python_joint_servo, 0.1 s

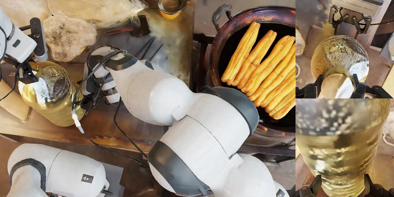R joints 58 26 -2 -119 100 142 -135, 294 363 160, -19 79 -59, 97 23 -1, 82. L joints 0 -49 30 -149 23 104 75, 264 448 363, 0 -1 -100, -87 -50 0, 59. Camera -4 3 1106, 34 9 -94, 25 -97 0
right.servo_j([1.015, 0.462, -0.032, -2.071, 1.749, 2.484, -2.353])
right.gripper.move(0.082)
left.servo_j([0.005, -0.847, 0.524, -2.605, 0.398, 1.813, 1.312])
left.gripper.move(0.059)

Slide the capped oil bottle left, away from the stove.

right.servo_j([1.021, 0.487, -0.030, -2.046, 1.763, 2.496, -2.356])
left.servo_j([0.024, -0.855, 0.528, -2.606, 0.413, 1.811, 1.305])
left.gripper.move(0.020)
